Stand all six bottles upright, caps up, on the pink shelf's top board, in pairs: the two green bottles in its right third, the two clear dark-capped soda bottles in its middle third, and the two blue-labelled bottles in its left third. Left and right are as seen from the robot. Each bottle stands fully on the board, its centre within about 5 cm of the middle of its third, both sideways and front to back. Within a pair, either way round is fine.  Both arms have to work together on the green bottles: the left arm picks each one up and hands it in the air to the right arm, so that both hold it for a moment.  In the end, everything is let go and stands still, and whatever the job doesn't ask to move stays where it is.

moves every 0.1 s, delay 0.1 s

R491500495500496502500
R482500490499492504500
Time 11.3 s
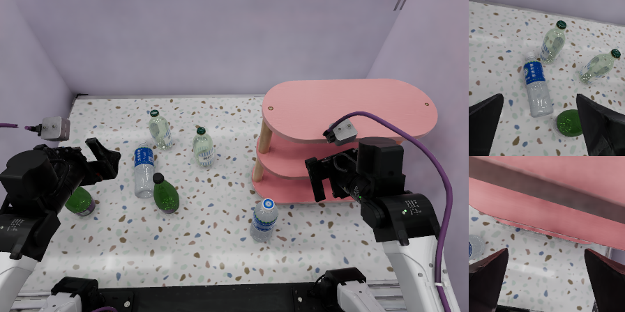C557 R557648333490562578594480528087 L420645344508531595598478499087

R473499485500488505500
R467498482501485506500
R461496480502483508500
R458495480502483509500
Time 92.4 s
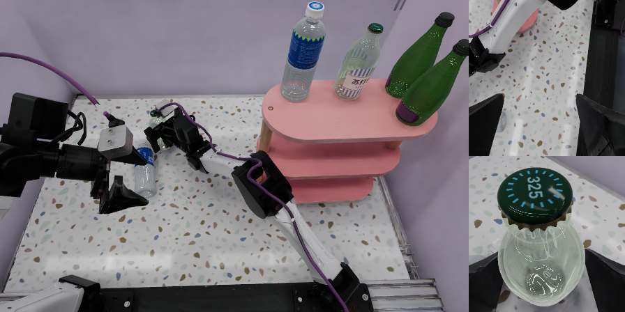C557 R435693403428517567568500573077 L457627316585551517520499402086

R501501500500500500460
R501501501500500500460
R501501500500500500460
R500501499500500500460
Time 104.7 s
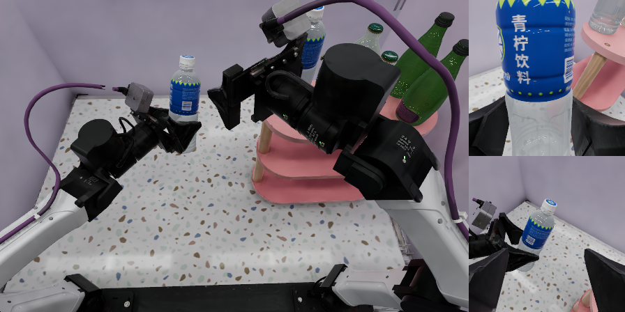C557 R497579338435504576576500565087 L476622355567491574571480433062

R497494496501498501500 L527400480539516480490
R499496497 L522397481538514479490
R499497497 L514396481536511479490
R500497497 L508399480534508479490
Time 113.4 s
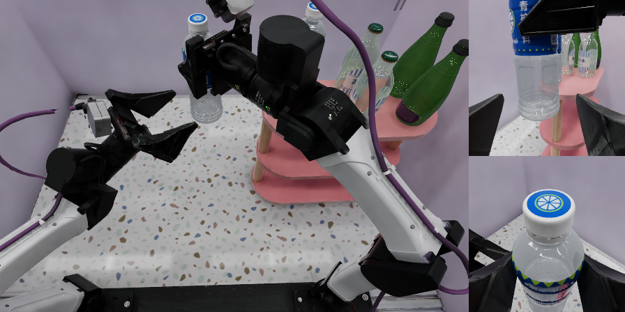C557 R481580353433503574574500567060 L475601341574449545553501415086

R503500498 L501506503
R502500498 L501505502
R502500498 L501503501
R502501498
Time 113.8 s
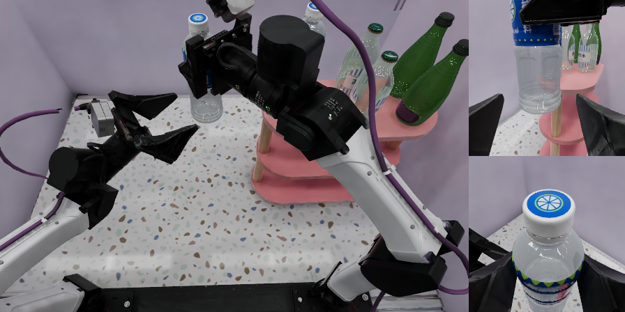C557 R481580353433503574574500567060 L476603342575451545552500415086

R501501498
R501501498
R500503500
R499505501
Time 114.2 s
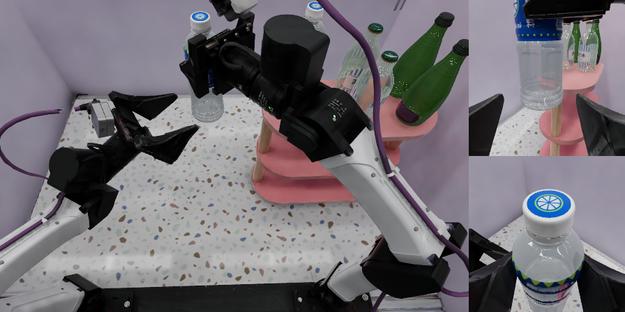C557 R482579352433501574574500567060 L476603342575451545552500415086

R498506502
R498506501
R498506502
R512507502498505498490
R526507503497510498490
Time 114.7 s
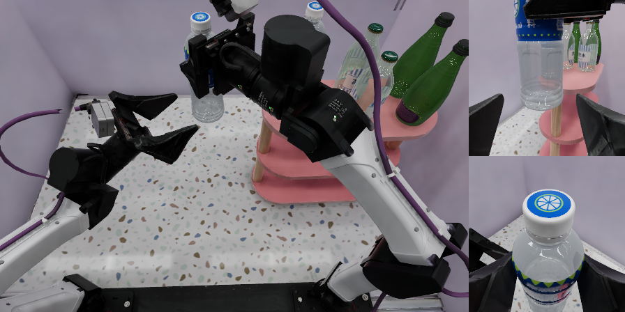C557 R482580352433502574574500567060 L476603342575451545552500415086

R548505500497515498490
R566499496498520498490
R582493492499523499490
R588489490500525500490
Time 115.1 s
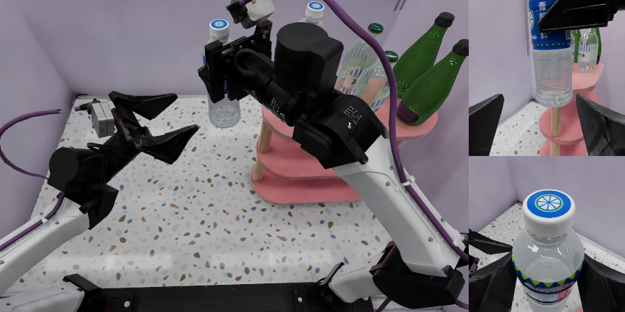C557 R493582352442506581581499558060 L476603342575451545552500415086

R585487490501523501490
R579490492500521501490
R566499502501518501490
R555507511502515501490
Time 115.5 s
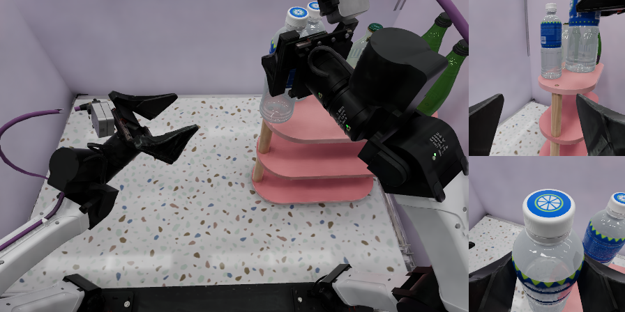C557 R521573348463499593593500537060 L476603342575451545552500415086

R532524521500509500490
R513532528500504500490
R497531525499499500490
R491528519499497500490
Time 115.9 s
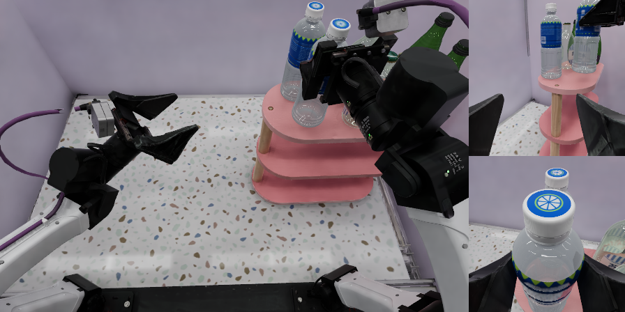C557 R535584352477502597597499523060 L476603342575451545552500415086

R494515511500498501490
R497506505501499502490
R498506505
R497506507
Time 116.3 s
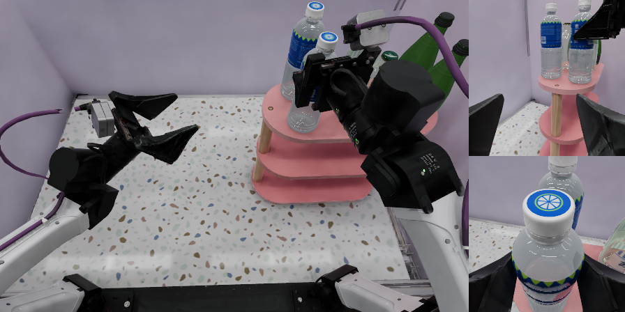C557 R535587353477502597597499524060 L476603342575451545552500415086

R497506508
R496506508
R496506508
R496506508
R497506508
R497506507
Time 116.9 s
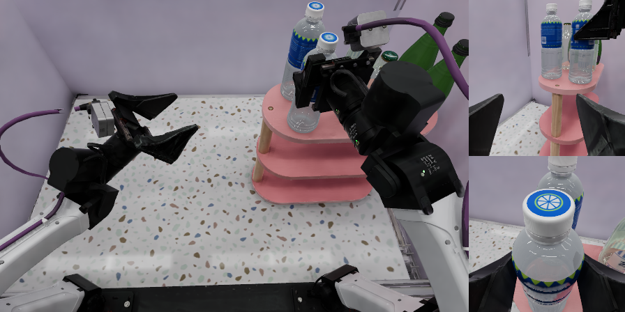C557 R535587353476502597597499524060 L475603342575451545552500415086

R497506507
R497505506
R497505504
R498505502
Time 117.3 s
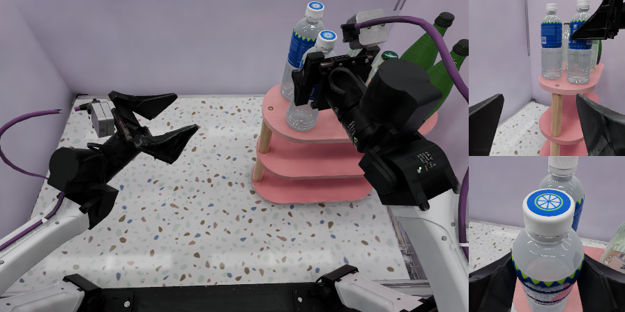C557 R534587354476501597597500524060 L475603342575451545552500415086

R499505500
R499506500
R499505499
R499505499
R500505500
R500505500
R500505499
R500505499
R500505500
R499505499
R500505499498500499528
R500505500499500499528
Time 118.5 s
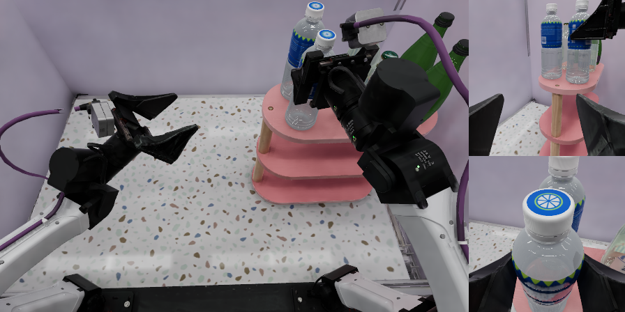C557 R534587355476501597597500524060 L475603342575451545552500415086

R500505500499500499527
R500505500
R501504500
R501504500
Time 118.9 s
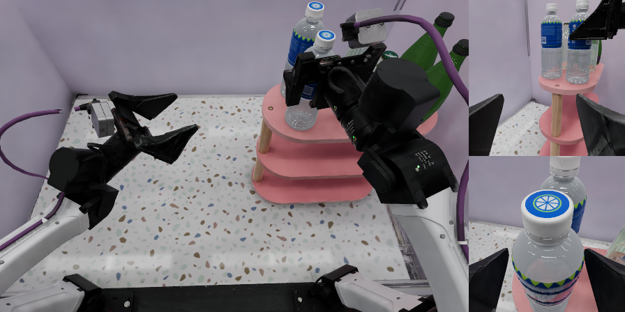C557 R534587355476501597597501524087 L475603342575451545552500415086

R501504500
R505507490497501497500
R509510481495503497500
R514508470495503497500
R516506462496504497500
R517504457497504497500
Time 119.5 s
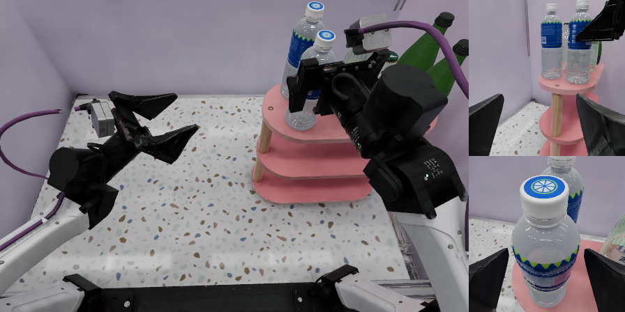C557 R535587350476503597597501524087 L475603342575451545552500415086

R516503456497504497500
R513504463497503497500
R511503471497503497500
R506501480498501498500
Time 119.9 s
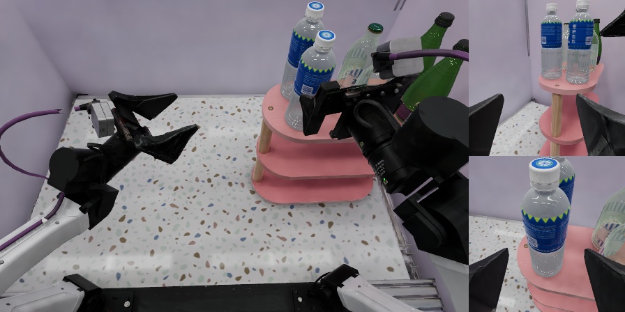C557 R539585336476501597597501524087 L475603342575451545552500415086

R503497484499499498500
R503496489
R504495492
R505495494
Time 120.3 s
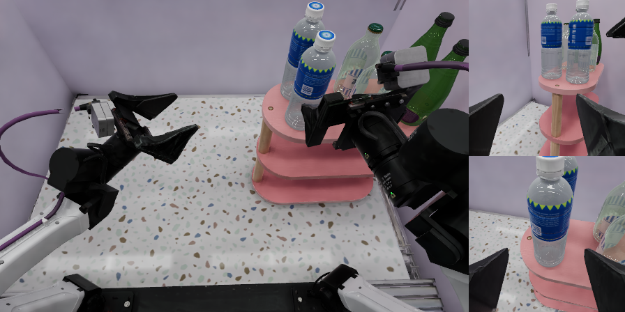C557 R538586333475502597597500525087 L475603342575451545552500415086

R505495495
R504496496
R504496496
R504496497
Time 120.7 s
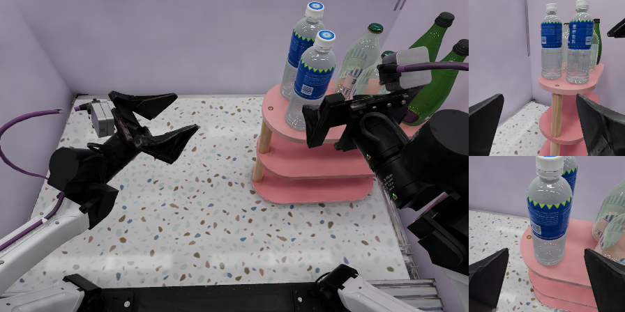C557 R539585332475502597597500525087 L475603342575451545552500415086

R503498498
hold
hold
hold
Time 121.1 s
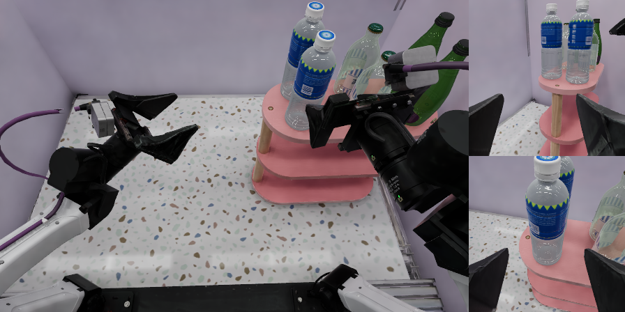C557 R540584331475502597597499525087 L475603342575451545552500415086

hold
hold
hold
hold
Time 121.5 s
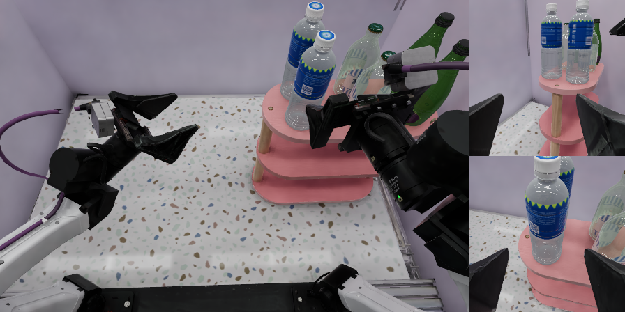C557 R540584331475502597597499525087 L475603342575451545552500415086

hold
hold
hold
hold
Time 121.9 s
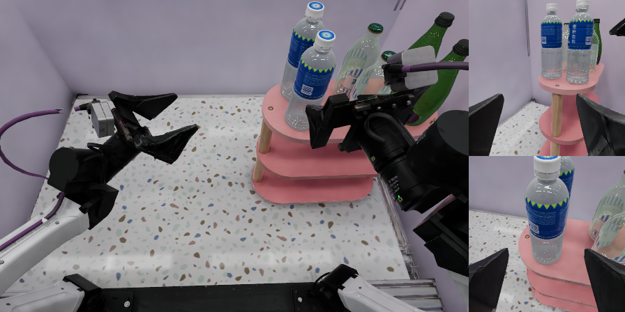C557 R540584331475502597597499525087 L475603342575451545552500415086

hold
hold
hold
hold
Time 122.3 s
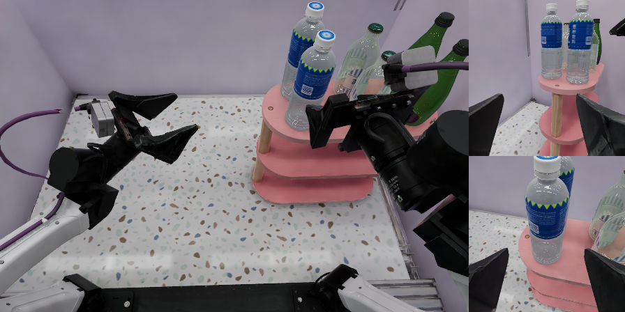C557 R540584331475502597597499525087 L475603342575451545552500415086

done
